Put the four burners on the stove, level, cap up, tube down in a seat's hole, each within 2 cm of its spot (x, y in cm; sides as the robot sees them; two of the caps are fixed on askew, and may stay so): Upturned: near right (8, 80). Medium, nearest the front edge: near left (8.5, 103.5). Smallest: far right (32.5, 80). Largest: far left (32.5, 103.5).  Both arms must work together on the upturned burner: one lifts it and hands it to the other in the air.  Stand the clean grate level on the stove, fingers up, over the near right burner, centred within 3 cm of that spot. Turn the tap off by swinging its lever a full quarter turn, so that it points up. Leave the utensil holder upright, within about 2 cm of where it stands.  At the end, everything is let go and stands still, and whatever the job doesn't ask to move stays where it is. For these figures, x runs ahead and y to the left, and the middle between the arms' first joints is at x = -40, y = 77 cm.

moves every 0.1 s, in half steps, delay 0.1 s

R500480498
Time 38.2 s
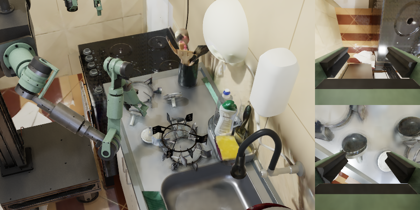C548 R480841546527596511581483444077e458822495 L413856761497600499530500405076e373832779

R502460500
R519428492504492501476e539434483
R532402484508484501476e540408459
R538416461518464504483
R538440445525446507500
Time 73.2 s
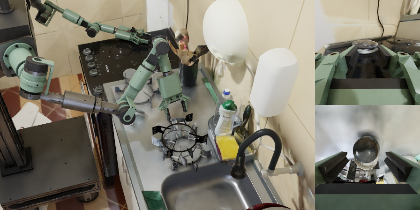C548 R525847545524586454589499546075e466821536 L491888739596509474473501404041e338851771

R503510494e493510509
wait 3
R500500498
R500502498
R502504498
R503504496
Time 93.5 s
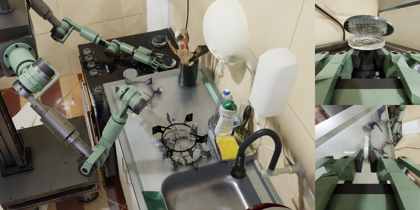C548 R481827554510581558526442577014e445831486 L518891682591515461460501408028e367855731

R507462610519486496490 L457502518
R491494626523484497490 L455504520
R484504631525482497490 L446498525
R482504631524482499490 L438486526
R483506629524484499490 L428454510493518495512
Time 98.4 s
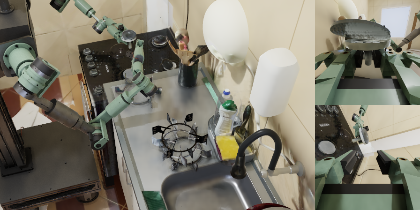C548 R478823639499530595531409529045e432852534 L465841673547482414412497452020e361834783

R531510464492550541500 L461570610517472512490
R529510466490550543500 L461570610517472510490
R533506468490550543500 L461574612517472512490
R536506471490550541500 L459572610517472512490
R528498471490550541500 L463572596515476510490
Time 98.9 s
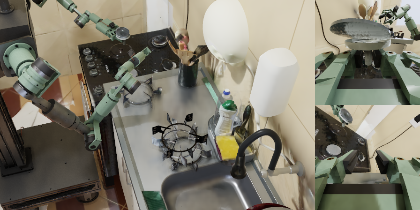C548 R486826630529544585576435508041e428854537 L456859703570500428428498430020e332833794

R520494468490550541500e546466551 L467572582511480510490
R511492465490550541500e551456553 L479574552507488507490
R505490462490550541500 L489578525504494503490
R498488457492550543500 L497556508
R492490453492550543500 L500536502
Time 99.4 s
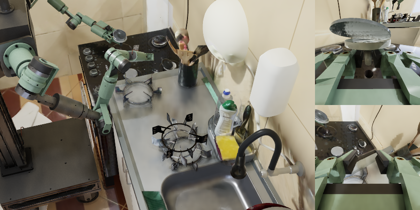C548 R490825618542568559590475465041e439843553 L450880719578509438438501421020e318835793

R483500445490550543500 L500516498
R476506436490550543500
R475540432494534529500e513498482
R477570428496520518500e486542440
R489562448497510510500
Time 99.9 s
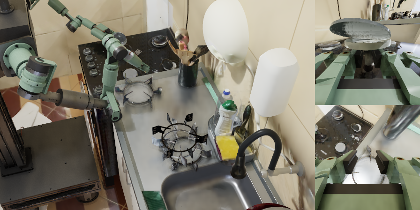C548 R485830604537584540576498435041e446834560 L450882719578509438438500421020e318836791

R499536478
R501518492
R500506498
hold
hold
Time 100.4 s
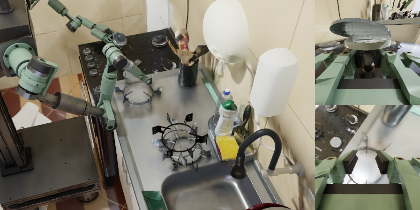C548 R484838598536585539574500433041e443841553 L450882719578509438438501421020e318836791

hold
L498502500
R502502500 L498504502
R502504502 L498504502
R502504502 L498504502
R502504502e506500483 L498506502
R502504502e509500481 L498506502
R502504500 L498504502
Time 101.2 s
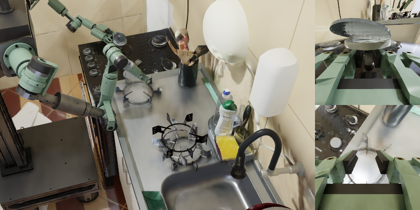C548 R484838599536585539574499433041e443841552 L450883719578509439438501421020e318836791

hold
R502502502 L500504500
R504504503 L500506500
R502504502e506500483 L500504500
R502504502e509500479 L498504502
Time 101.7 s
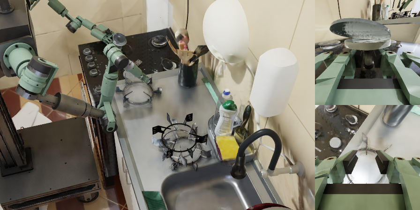C548 R485839599536585539574500433041e443841550 L449884719578509438438501421020e319837791

R504504501 L498506500
R502504500 L500506500
R502504502500502500500 L500504500
R502504502 L500504500
R502504502e506500485 L500504500
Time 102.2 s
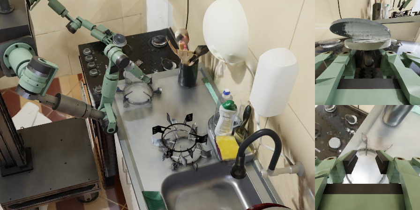C548 R485840600536585538574499432041e444841548 L449885720578509439438501421020e319837790

R502504502e506500483 L500504500
R502504500 L498504500
R502504500 L498504500
R502504502 L500506500
R502504502 L500506500
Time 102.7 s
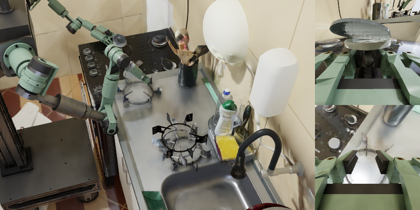C548 R486841600536585538573499432041e445842545 L449886720578509438438501421020e319838790

R502504502 L498504500
R502504502e506500485 L500504500
R502504502e506498483 L500506500
R502504500
R502504500 L498504500
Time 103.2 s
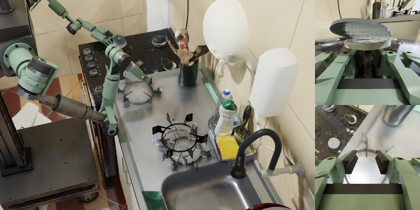C548 R486842601536585538573499432041e445842544 L449887720578509439438501421020e319838789

R502504502 L500504500
R502504502 L500504500
R502504502 L500504500
R502504502 L500504500
R502504502e506500487 L498504500
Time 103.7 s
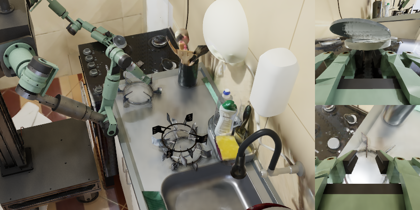C548 R487842601536585538573499432041e445842543 L449889720578509439438501421020e320838789

R502504500e506498485 L498506500
R504504501 L500506500
R502504502
R502504502 L500502500
R502504502 L500504500
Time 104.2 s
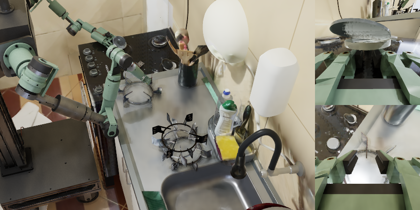C548 R487843602536585538573499432041e445842541 L449890720578509439438501421020e320839788

R502504500 L500504500
R502504500 L498502500
R502506502 L498504500
R502506502 L500504500
R502504502e504500488 L500504500
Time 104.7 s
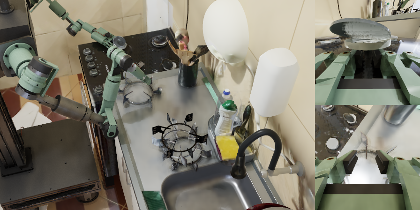C548 R487845602536585538573499432041e445843541 L449890720578509438438501421020e320839788

R502504502e504498488
R502504500
R502504500
R502504502
R502506502
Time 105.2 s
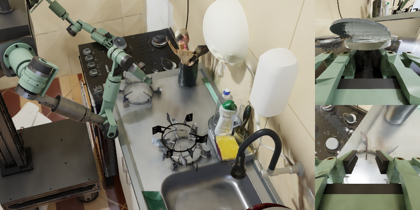C548 R488845603536585538573499432041e445843539 L449891720578509439438501421020e320839788

R502506502
R502504502
R502504502
R502504502
R502506500
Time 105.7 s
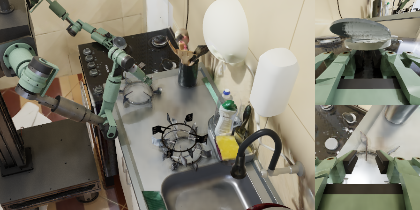C548 R488846603536585538573499432041e444843539 L449891720578509439438501421020e320839788

R502506500
R502504502
R502504502
R504504503e504498488
R502504502e506498489
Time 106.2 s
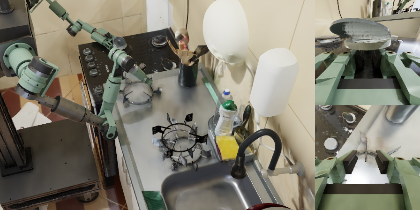C548 R489848604536585538573499432041e444844538 L449891720578509439438501421020e320839788

hold
hold
hold
hold
R502502500500502500460 L500500500500500502514
R500500500500502500460 L500500500500500500512
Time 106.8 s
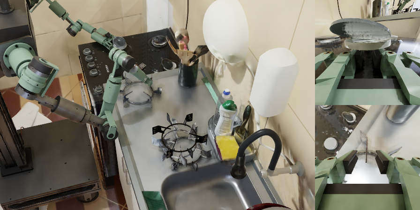C548 R489848604536585538573499432028e444844537 L449891720578509439438500421020e320839788

R500500500500500500473 L500500500500500500511
R500500500500500500493
hold
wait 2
R500484500 L487502510
R500468500 L475504519
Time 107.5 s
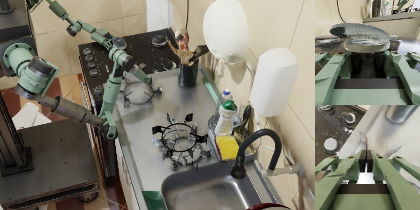C548 R488848603536585537573499432003e445842540 L448891720578509438438500422029e318838789

R496460532502498500498 L453504538
R487458563502496500498 L432502553
R479474594500494500498 L424490558502500502531
R474492616500492500498 L421478560502500502531
R472496621502490500498 L432446555507500509521
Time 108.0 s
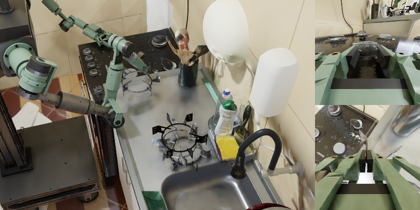C548 R485841622534585539577499436003e448836553 L431888733578509438438501422056e308827796

R472498621502490500498 L444418545514500516500
R472498621500490500498 L455422536514500516500
R472498621500490500498 L460438529510500513500
R474496622502492500498 L473460521507500509500
R472498621502492500498 L482478514505500507500
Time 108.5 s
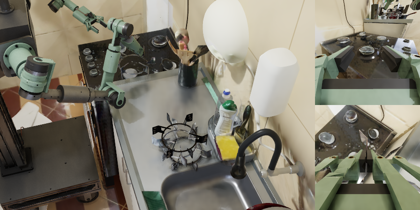C548 R479841651531585542582499443003e444831571 L421871741576523439438501422060e296805807

R470506619500490500498 L495488507
R470516615500490500498
R479552578
R488584541
R496600514
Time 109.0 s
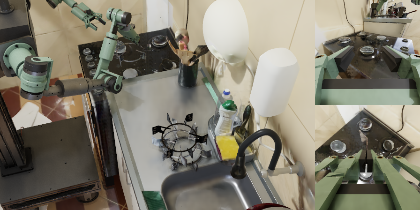C548 R473848678528585545586499448003e437827583 L419868742576526440438501422060e295800809

R498604500e487548458
R499606494e490544454
R501602494
R501578496
R500558498
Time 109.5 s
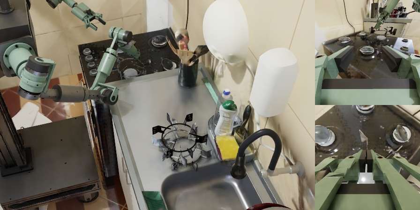C548 R472875678528585545586499449003e432839574 L419868742576526440438501422060e295800809

R500540500
R498530498e508506485
R500524500e512502485
R502520500
R500510500
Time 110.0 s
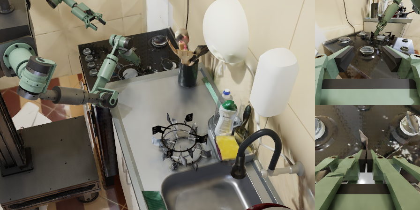C548 R473885678528585545586499449003e431842570 L419868742576526440438501422060e295800809

hold
hold
hold
hold
R500500502500498502526
R500500502500498500526
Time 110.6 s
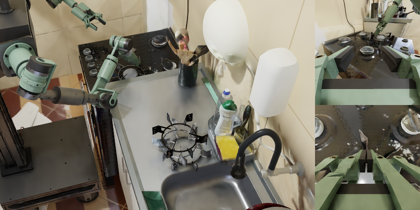C548 R472886678527585545586500449006e431842570 L419868742576526440438501422060e295800809

R502498500500500500522
R500500500500500500505
hold
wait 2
R495484491
R490468483
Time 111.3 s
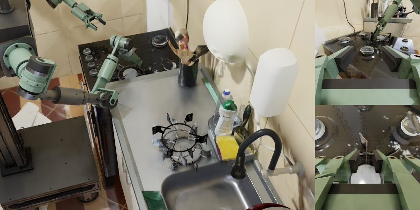C548 R472883677528585545586499449027e432841571 L419868742576526440438501422060e295800809

R492436471498502502500
R497406461497504504500
R525380465495508505500
R548366470491514507500
R559366453491518505480
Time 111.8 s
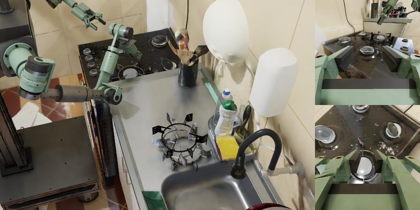C548 R474862669526588541583501445027e439834572 L419868742576526440438501422060e295800809

R559374435494518503480
R559402405496522497489
R556424382501526494506
R552448366503526492507
R551460360505526491505
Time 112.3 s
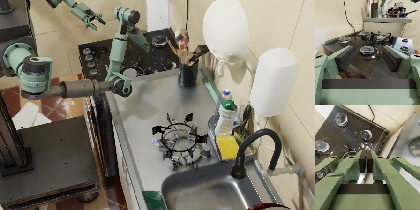C548 R489834645534588532570498429003e453820571 L419868742576526440438501422060e295800809

R549466357503528490505e519520436
R549464357503528490500e518514438
R547466357505528491500
R548466355505526491500
R547466357505526491500
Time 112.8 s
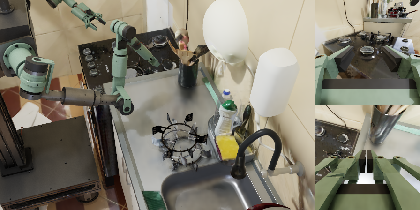C548 R504823603551583524548497412003e461822550 L419868742576526440438501422060e295800809

R550464355504528488500
R548464355504528488500
R548464355505528491500
R550464353503528490500
R550464355504528488500
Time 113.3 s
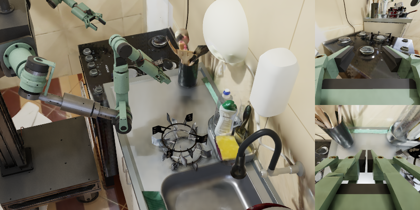C548 R515815568562577514526497403003e465821528 L419868742576526440438501422060e295800809

R553466358502530486500
R557470358498532484500e490488394
R564470357496536481500e484490395
R565472359494536481500
R569474362493538479500
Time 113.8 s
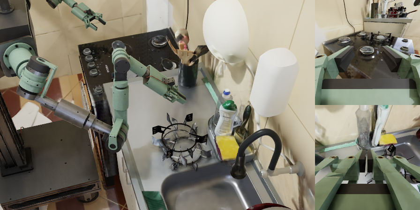C548 R531806530574567494495495400003e464818503 L419868742576526440438501422060e295800809

R573476364491540477500
R577478365487542474500
R578478367485544474500
R578480369485544474500
R580480370485544474500
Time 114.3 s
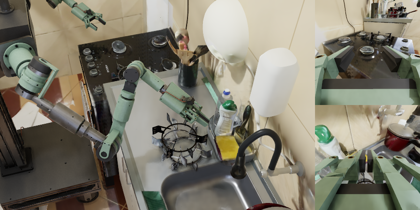C548 R552799494578546457455493411003e458820491 L419868742576526440438501422060e295800809

R577480375485544474500
R575478381485542474500
R561480403489534480500
R549484424490526485500
R533488450493518489500e518480513
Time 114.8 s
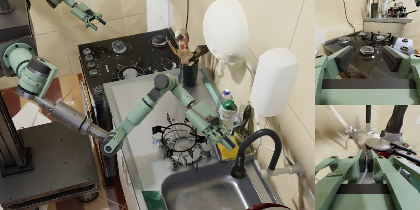C548 R572794460562521424423499437003e461817493 L419868742576526440438501422060e295800809

R518494472495510493500
R510496489
R503496496
hold
hold
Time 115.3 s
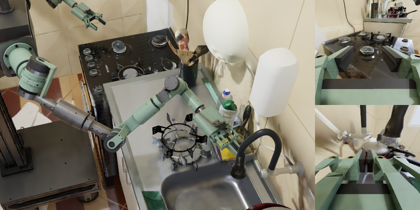C548 R575794457559518421420500440003e464815495 L419868742576526440438501422060e295800809

hold
R510500485
R520502472
R534504454
R544504441
R539500447
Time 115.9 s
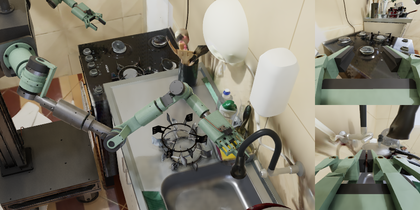C548 R581794450559518421420499440003e465813494 L419868742576526440438501422060e295800809

R534500456
R519484480
R505464505
R505460507
R506460499
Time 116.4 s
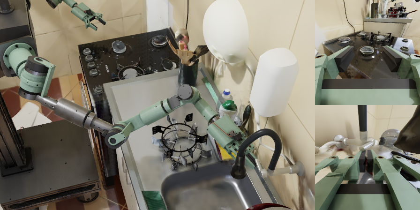C548 R587789444559518421420499440003e468806495 L419868742576526440438501422060e295800809

R508460487
R509462481e513478512
R507472481e511484512
R505482480
R504488488
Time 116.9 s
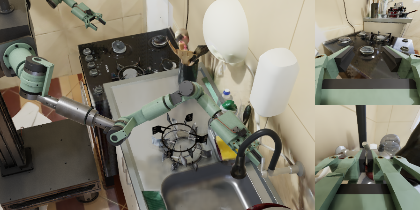C548 R588781440559518421420499440004e470802496 L419868742576526440438501422060e295800809

R502496498
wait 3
R500498498
R501498496
R503498496
R503498496500502500500
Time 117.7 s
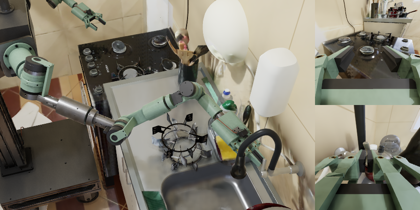C548 R589780438559518421420500440004e471801496 L419868742576526440438501422060e295800809

R501498496
R501498496
R501498496
R501498496e502504512
R501498496e502504514
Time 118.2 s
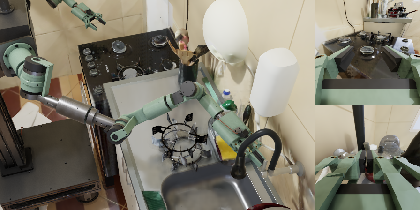C548 R589780437558518421419500441004e471800497 L419868742576526440438501422060e295800809

R501500496
hold
R501500496
R501502496
R501500496
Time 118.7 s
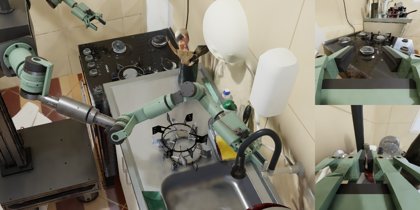C548 R589779437558517421419500441004e471800498 L419868742576526440438501422060e295800809

hold
R501500496
R500500500
R500500500
hold
R498500500
R498500502
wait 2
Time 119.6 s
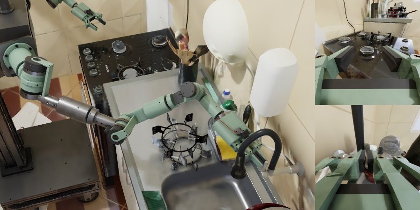C548 R589779437558517421420500441004e470802498 L419868742576526440438501422060e295800809

hold
R486498516
R475494533
R452496556500494500540
R431498576500486500540
R426506573500482500540
R424512567500478500540
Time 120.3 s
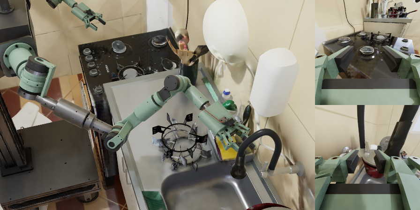C548 R577777450564517425424500435040e466810495 L419868742576526440438501422060e295800809

R447512547500484500529
R468508526500492502517
R487506510500496502505
R496502501
hold
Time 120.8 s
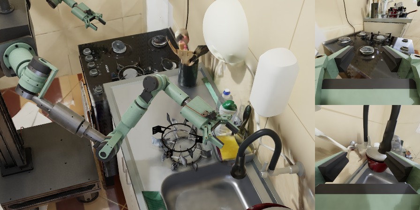C548 R567779459571517432431499428075e459817489 L419868742576526440438501422060e295800809

hold
hold
hold
hold
hold
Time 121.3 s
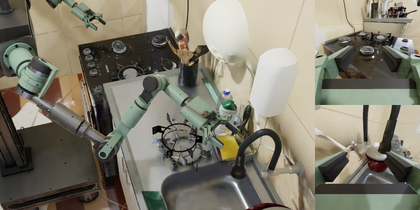C548 R567779459571517432431499428075e459818488 L419868742576526440438501422060e295800809

hold
hold
hold
hold
hold
